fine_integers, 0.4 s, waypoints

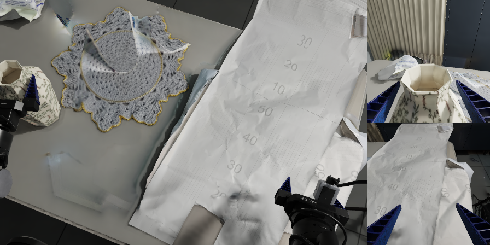R 444 -217 156, 81 13 -57, 14 -99 -3, 103. L 356 584 240, 93 36 0, 36 -93 0, 103. Camera 150 -7 1053, 32 16 -93, 43 -90 0
44425,-21726,15615,-27049,-1706,-14079,10340,35561,58388,24045,-20188,-3730,-20256,10340

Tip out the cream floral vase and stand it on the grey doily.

44425,-21726,15616,-27049,-1706,-14079,10340,37810,59251,24045,-20275,-3670,-20256,6356
